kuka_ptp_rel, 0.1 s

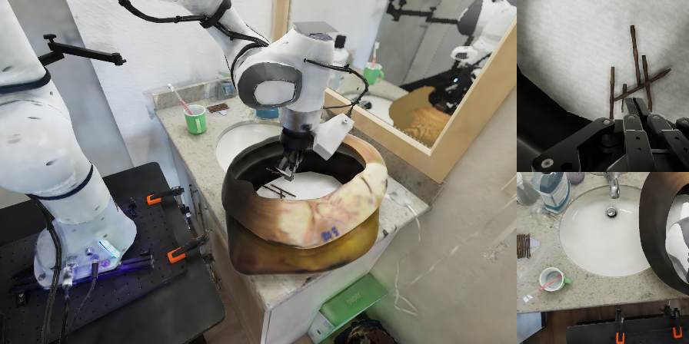R joints 1 1 -19 -141 2 143 -135, 461 -141 98, 2 2 -100, -91 -42 -2, 5. Camera 128 -498 565, 40 60 -69, 85 -52 3

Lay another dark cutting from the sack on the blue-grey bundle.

PTP_REL {A1 -0.06, A2 -0.66, A3 0.00, A4 0.24, A5 -0.45, A6 -0.61, A7 4.00}
GRIP(0.5)
